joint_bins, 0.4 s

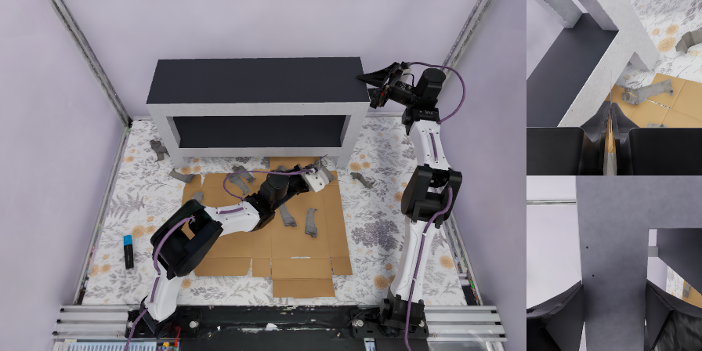R joints -12 142 130 12 -66 90, 614 -262 305, 59 81 1, 0 1 -100, 50. L joints -46 119 69 44 2 32, 416 -115 161, 66 -75 -9, -66 -51 -55, 2. Camera -113 9 977, 52 2 -85, 0 -100 -2

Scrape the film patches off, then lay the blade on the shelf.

128 128 128 128 128 128 24 127 129 128 129 129 127 0
